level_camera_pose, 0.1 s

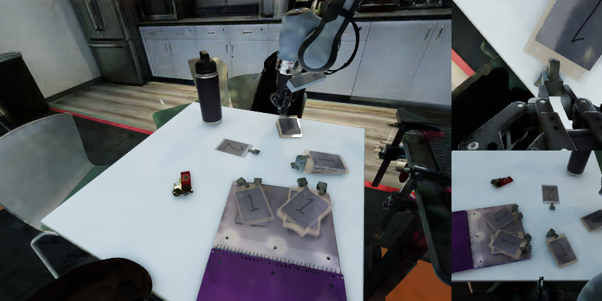R 198 422 792, 0 99 14, -90 6 -44, 20. Camera 467, -5 61 79, 100 7 0
R549606448500599514410506456020

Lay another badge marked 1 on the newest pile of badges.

R549606448500599514410506456004
